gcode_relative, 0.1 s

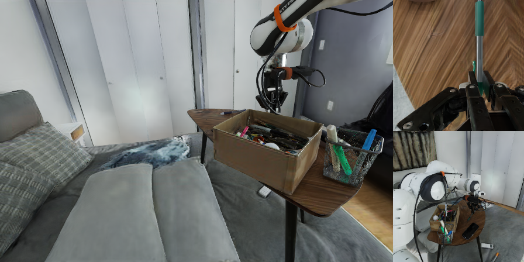R 622 -27 49, -12 0 -99, 0 100 0, 13. Camera 43 467 332, 86 -27 -43, -32 -95 -6

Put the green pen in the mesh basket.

G91 G1 X-13.9 Y4.1 Z19.3 A2.2 B-3.5 C4.2 S0.0
